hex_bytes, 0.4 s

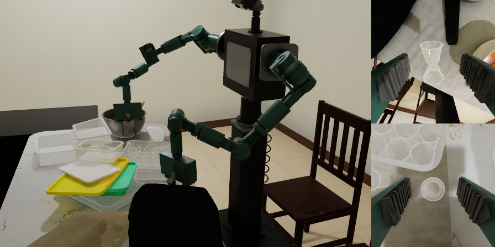R -301 799 2031, 8 90 -43, -99 1 -16, 58. L -22 798 1389, 6 100 5, -73 1 69, 62. Camera 888, 0 34 94, 100 0 0

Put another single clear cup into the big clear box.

7D680A82280080080046C7FD7F58398067E87F33BF
